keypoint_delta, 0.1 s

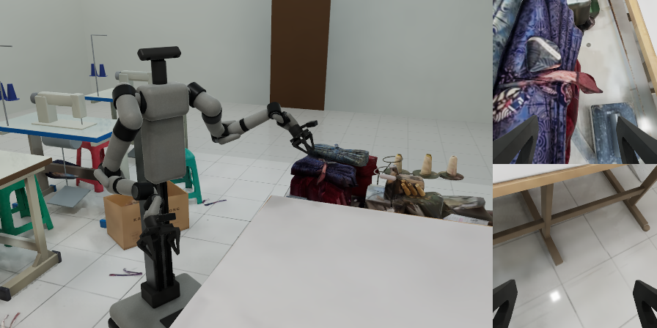R -265 772 1254, 42 64 -64, -73 -18 -66, 89. L 298 643 1957, 59 74 -34, -50 0 -87, 60. Base. Camera 922, 0 34 94, 100 0 0

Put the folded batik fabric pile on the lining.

R500500500500500500500500500 L517485510499502500499503510 B500500500
